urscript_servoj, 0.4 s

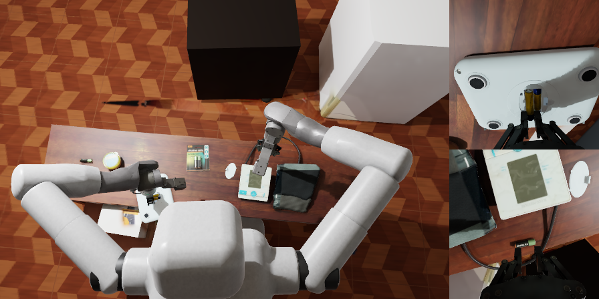R joints 105 39 -128 -95 4 -20 60, 387 -185 125, -8 2 -100, 34 94 0, 19. L joints -97 48 139 -120 -76 64 6, 243 271 28, -5 22 -97, -97 -26 0, 9. Camera 48 -38 1214, 31 1 -95, -1 -100 -1
servoj([1.8321, 0.6784, -2.2350, -1.6599, 0.0622, -0.3427, 1.0392]) # right
rq_move(190) # right
servoj([-1.6860, 0.8356, 2.4202, -2.0986, -1.3339, 1.1127, 0.1028]) # left
rq_move(222) # left

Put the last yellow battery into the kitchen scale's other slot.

servoj([-1.6773, 0.8330, 2.4199, -2.0919, -1.3314, 1.1065, 0.1041]) # left
rq_move(255) # left
